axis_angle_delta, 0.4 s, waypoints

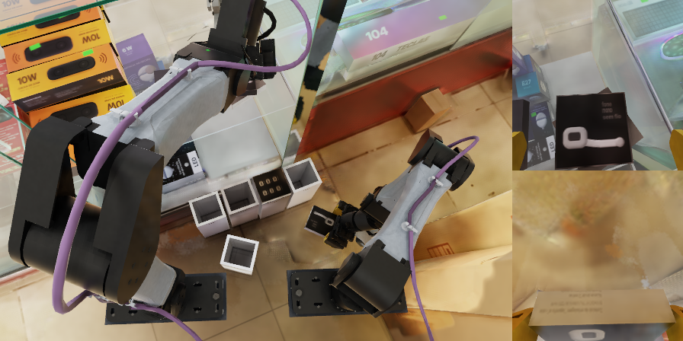R 188 -247 82, 7 37 -93, -90 42 10, 77. L 423 29 602, 69 -3 -72, 1 -100 6, 93. Camera 2 16 1156, 33 -3 -94, -4 -100 2

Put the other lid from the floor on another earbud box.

right position: 4.8 -3.8 13.9; rotation: 0.99 0.15 0.07 7.1; gripper: 6.2
left position: 0.0 0.0 0.0; gripper: 9.3
